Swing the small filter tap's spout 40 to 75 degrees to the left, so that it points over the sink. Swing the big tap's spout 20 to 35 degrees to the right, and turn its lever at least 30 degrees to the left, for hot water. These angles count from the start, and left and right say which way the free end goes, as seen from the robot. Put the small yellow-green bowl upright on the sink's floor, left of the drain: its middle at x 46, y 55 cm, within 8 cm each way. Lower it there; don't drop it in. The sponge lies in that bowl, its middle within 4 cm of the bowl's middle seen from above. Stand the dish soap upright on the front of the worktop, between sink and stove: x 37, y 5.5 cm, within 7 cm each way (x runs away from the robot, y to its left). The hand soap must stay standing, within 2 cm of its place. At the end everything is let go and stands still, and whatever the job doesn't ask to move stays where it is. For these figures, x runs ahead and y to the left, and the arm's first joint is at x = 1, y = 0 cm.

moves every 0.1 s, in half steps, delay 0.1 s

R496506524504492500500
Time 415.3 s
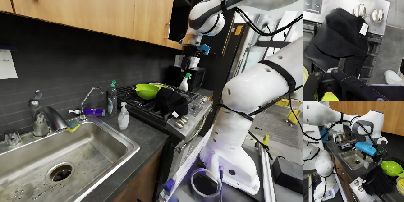C523 R554532432492599493458490410088e618449333

R493512549509482499500
R487524596519466497487
R483532636524454495487
R479538668529444492481
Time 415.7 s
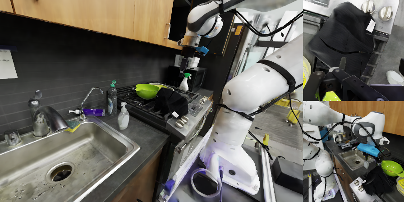C523 R552535440492600500470498405075e615447338

R477540687532438491490
R475542697532434489481
R477542700533432488490
R477550698533436488482
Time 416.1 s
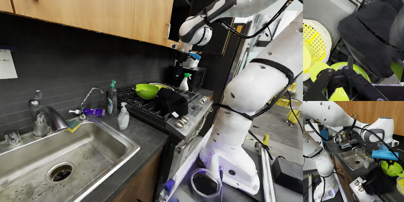C523 R548541466491599515502515401056e603443353

R474558695532440489491
R474568675527448492486
R476576659523456490495
R479576632519466490492
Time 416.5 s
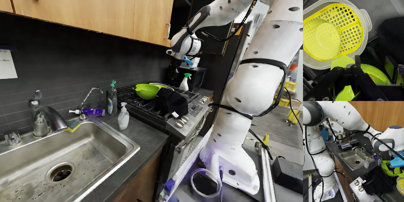C523 R544551489486596525528528408041e586443368

R480574613515474491500
R483560588511482494495
R488546571509486495500
R492524551505490498500
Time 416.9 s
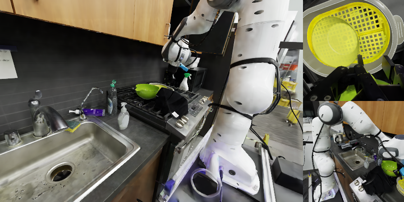C523 R541562500486595529539532414036e569448378

R496506535504494500500
R498494525
R497490518
R496490516
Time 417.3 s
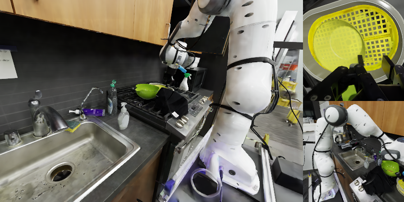C523 R542564503487595529541532415036e565450381

R495492513
R497494512
R499496508
R500500504
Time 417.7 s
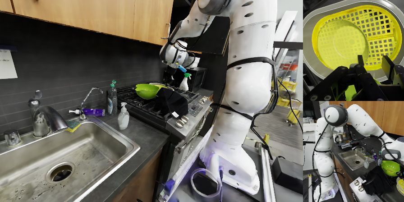C523 R541563505485594530541533415036e565450382

hold
hold
hold
hold
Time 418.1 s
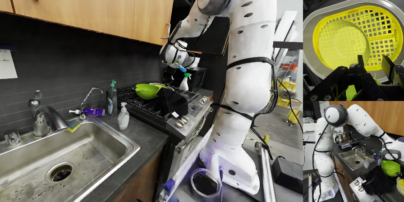C523 R541563505485594530541533415036e565450382

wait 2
R496518505
R493536508
R489560515
R488576523
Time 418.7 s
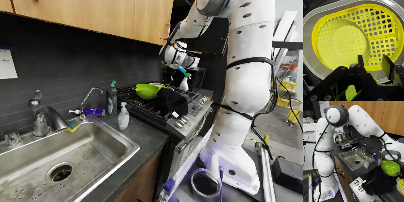C523 R540567505484594530541534415036e563452384

R492572525
R494560526
R496536520
R498514514
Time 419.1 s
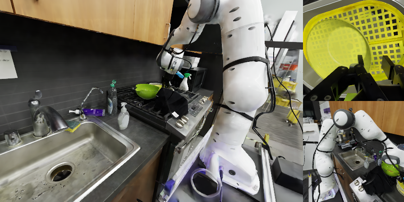C523 R539577507485594529541533415036e559456389

R498500510501500498464
R498494506500500500464
R498494504500500500468
R500496500500500500477
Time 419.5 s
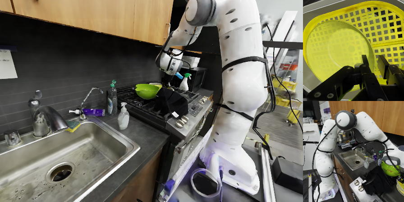C523 R538577509486594530541533415014e558457390

R500498500500500500486
hold
hold
hold
